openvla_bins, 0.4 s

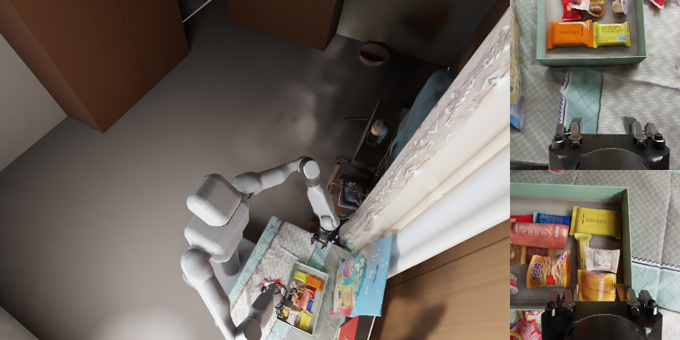R 173 810 1595, 29 62 73, -36 77 -52, 56. L 388 483 1742, -10 67 73, -92 -35 20, 56. Camera 1858, 0 -54 -84

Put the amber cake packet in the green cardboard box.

130 138 144 127 129 129 159 128 128 128 128 128 128 164
